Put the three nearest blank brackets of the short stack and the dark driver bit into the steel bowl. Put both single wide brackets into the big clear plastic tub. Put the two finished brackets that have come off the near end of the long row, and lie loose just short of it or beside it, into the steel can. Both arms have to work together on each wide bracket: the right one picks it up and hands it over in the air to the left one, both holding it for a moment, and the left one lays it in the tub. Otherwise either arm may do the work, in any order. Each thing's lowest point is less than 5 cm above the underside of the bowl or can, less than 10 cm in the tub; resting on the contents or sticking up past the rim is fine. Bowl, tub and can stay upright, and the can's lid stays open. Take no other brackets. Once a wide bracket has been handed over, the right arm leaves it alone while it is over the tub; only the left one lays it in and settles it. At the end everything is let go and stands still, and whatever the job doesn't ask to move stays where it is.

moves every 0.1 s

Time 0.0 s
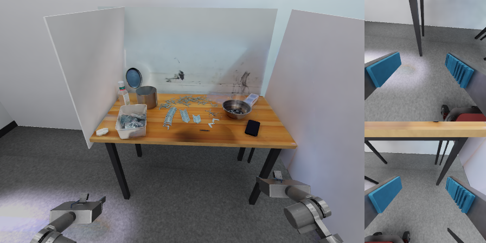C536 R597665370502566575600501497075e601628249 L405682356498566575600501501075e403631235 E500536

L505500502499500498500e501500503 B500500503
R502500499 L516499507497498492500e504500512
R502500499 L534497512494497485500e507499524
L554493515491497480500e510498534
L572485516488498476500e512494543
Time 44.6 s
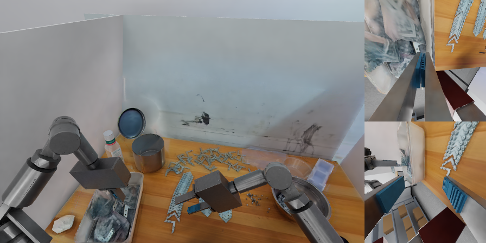C536 R502643324418558499558582500064e590623271 L451640328526597497596474488001e404607290 E500536

hold
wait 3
L498514501e500508494
L493541502e500522481
L491546500e500524478
L495524498e500512488
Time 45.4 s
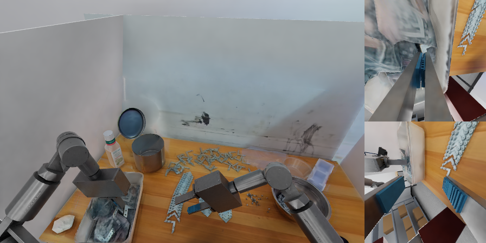C536 R502643324418558499558582500064e590623271 L448653329525597497596474488001e404613284 E500536

L499505499
hold
hold
hold
L500500500500500500527
L500500500500500500527
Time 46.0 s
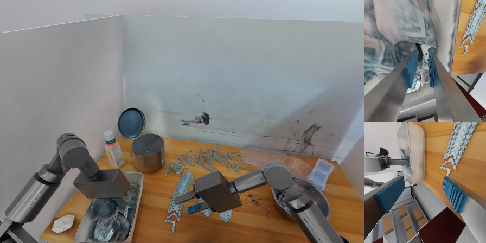C536 R502643324418558499558582500064e590623271 L448654329526597497596474488022e404613284 E500536

L500500500500500500511
hold
hold
hold
L500494500
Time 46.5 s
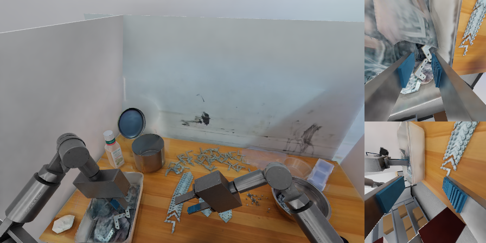C536 R502643324418558499558582500064e590623271 L448653329525597497596474488028e404613284 E500536

L500488500
L500486501
L500486500
L500491500
L500491500500500499535
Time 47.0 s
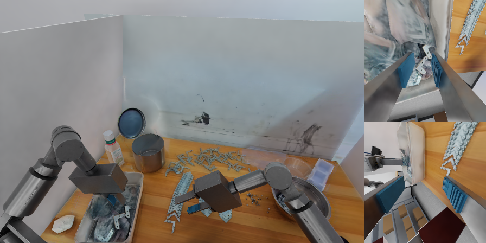C536 R502643324418558499558582500064e590623271 L447647329525597497596475488039e404611286 E500536

L500487500500500500535
L501487500500500500512
L501494500
hold
hold
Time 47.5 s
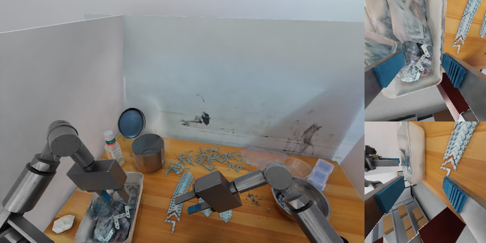C536 R502643324418558499558582500064e589622272 L447644329525597497596475488063e405609288 E500536

hold
R504510499499499495500e499497504
R517534498497497479500e496489515
R541553502496497462500e492479527
R570553513497501451500e490473532
R587535524501506449500e490470531
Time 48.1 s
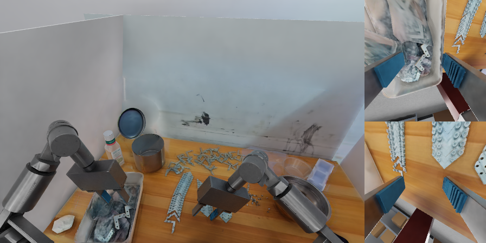C536 R525664327466594495594534496064e587614282 L447644329525597497596475488063e405609288 E500536

R585511528504508455500e491473525
R556496521504507472500e493482515
R522496508502503490500e498493506
R504499501
hold
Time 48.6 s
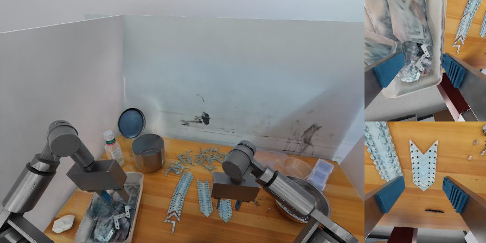C536 R545664334500600501599500490064e584607288 L447644329525597497596475488063e405609288 E500536

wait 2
R500508500e499502498
R499523498e499508493
R499525497e499509492
R500512498e499504496
R500503499
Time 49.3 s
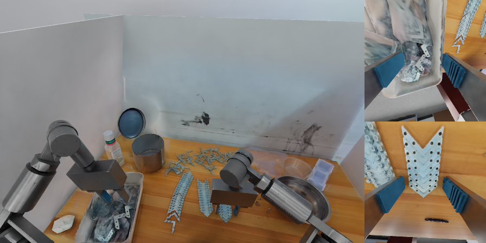C536 R545672333500600500599500489064e584610286 L447644329525597497596475488063e405609288 E500536

hold
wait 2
R500504501500501500500
R500507502
R500507502
R499504501499500500460
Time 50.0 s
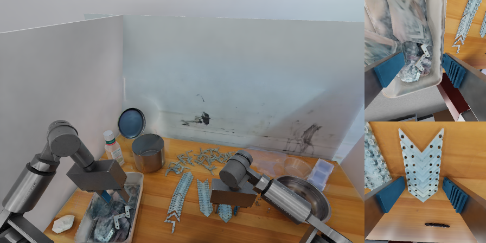C536 R545674335500600501599500488056e584610286 L447644329525597497596475488063e405609288 E500536

R500501500499500500460
R500500500500500500460
R500500500500500500460
R500500499500500500460
R500494500
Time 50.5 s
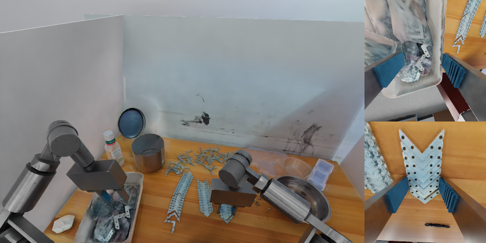C536 R545674335500600500599500489049e584609286 L447644329525597497596475488063e405609288 E500536

R500489500
R500487500
R500486500
R500486500
R500492500
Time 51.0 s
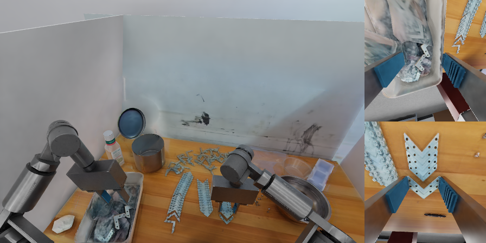C536 R545668334500600500599500489049e584608287 L447644329525597497596475488063e405609288 E500536

R500498500e504496503
Re504497503
hold
hold
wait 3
R515495505500506499490e507499502
